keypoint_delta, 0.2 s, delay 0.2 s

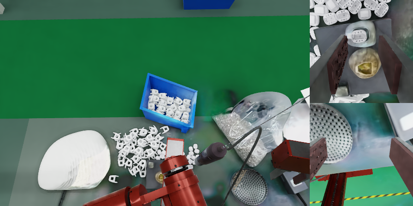R 370 639 29, -5 97 -26, 98 0 -18, 59. L 45 681 33, 5 100 -2, -12 -1 -99, 29. Camera 739, -1 92 38, 100 1 0

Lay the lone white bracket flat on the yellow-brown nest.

R500500500496500501504500499 L414478499491502500499500508
